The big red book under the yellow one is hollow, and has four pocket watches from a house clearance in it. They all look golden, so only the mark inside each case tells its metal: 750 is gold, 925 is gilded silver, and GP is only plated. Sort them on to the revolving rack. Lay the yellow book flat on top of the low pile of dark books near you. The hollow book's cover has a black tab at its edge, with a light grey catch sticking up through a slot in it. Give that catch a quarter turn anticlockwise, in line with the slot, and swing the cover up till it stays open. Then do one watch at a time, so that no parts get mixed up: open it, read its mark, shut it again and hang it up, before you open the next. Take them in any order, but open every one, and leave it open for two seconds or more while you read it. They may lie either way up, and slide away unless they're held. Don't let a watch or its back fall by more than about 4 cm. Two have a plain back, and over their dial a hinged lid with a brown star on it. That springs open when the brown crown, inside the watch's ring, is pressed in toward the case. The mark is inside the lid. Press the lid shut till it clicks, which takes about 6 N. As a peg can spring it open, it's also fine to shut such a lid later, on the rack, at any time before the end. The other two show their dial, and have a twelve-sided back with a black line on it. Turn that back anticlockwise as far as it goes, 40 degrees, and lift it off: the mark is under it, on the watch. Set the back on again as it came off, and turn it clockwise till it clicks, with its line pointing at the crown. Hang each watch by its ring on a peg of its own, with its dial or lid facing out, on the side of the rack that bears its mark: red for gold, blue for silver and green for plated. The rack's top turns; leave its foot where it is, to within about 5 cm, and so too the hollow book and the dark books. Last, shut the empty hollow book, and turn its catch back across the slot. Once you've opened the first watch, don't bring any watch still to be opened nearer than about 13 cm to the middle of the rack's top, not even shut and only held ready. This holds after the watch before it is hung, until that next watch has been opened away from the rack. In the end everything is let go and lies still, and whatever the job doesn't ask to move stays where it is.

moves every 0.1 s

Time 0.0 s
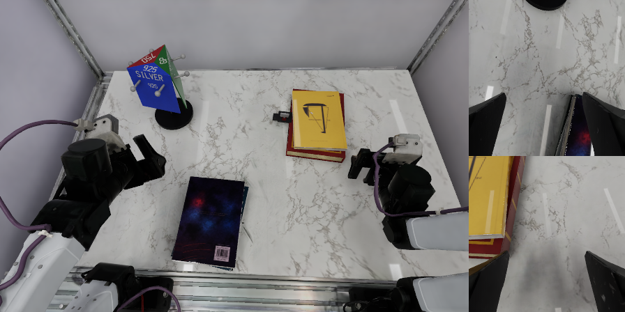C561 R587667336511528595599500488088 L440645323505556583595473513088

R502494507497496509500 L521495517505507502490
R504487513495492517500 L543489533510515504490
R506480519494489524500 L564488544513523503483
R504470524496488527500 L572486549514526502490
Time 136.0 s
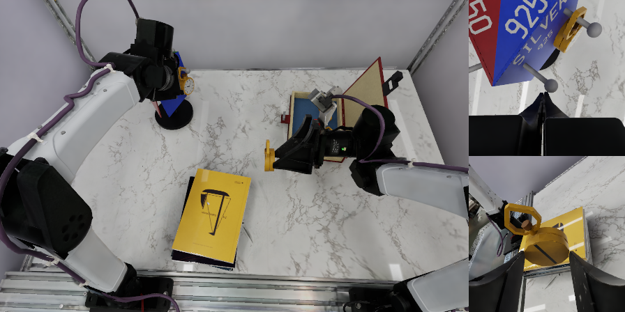C561 R516633318400500506505560580051 L452633368487571569599503516000

L515492518504487500500
L515492520503491500500
L513491522503494500500
L511491524503496501500
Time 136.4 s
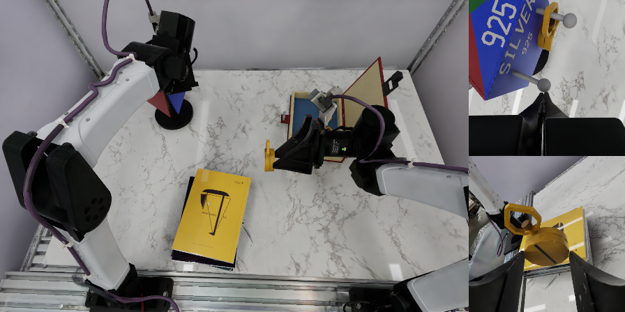C561 R516633318400500506505560580051 L460633375482570569597501524000

L502492520504496501500
L495493515504496501500
L492481501502496501500
L492467492501497502500
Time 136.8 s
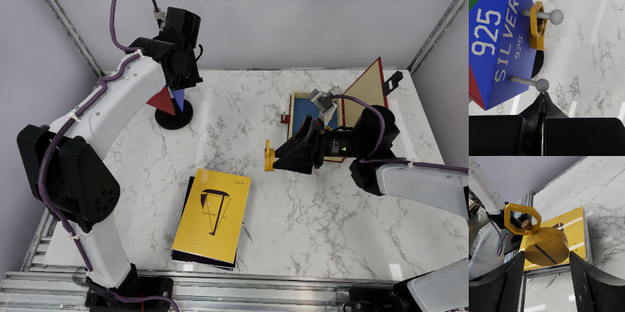C561 R516633318400500506505560580051 L461633377482569570597501524000

L491457489501497502500
L490454487500497502500
L489455485501497501500
L488455484502497501500
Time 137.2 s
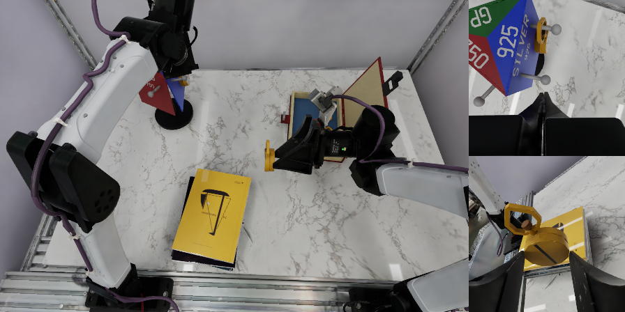C561 R516633318400500506505560580051 L461622376482568571597500525000

L489469486501497502500
L490476488500497502500
L491481491501497502500
L492483493502498501500
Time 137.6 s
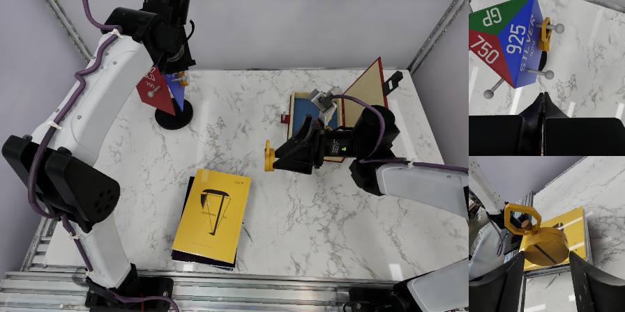C561 R516633318400500506505560580051 L460618374481569570597500525000

L492486494502498501500
L493486494
L493486495
L494486496
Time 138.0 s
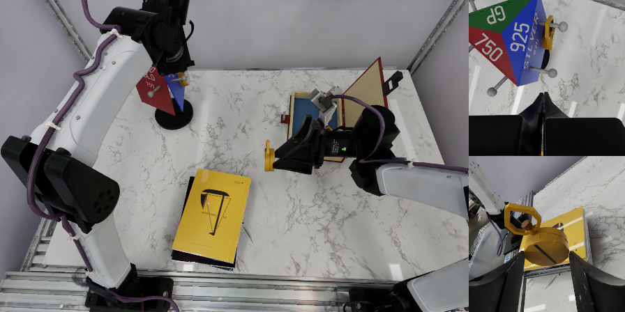C561 R516633318400500506505560580051 L459617373480569570596502526000

L496487498
L497490499
L498495500
L499501501
